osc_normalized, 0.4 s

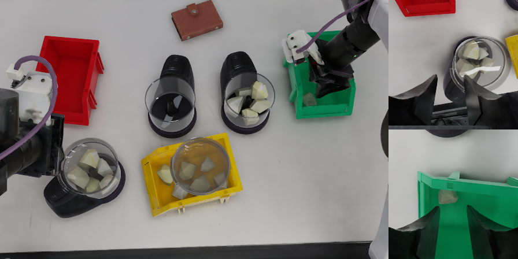R 408 -243 60, -18 50 -85, 98 17 -11, 41. L 230 263 172, 57 -10 -81, -18 -98 0, 40. Camera -1 13 868, 36 0 -93, -1 -100 0

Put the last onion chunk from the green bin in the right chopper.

[-0.004, 0.002, 0.000, 0.000, 0.000, 0.000, 0.05, 0.000, 0.000, 0.000, 0.000, 0.000, 0.000, 0.06]
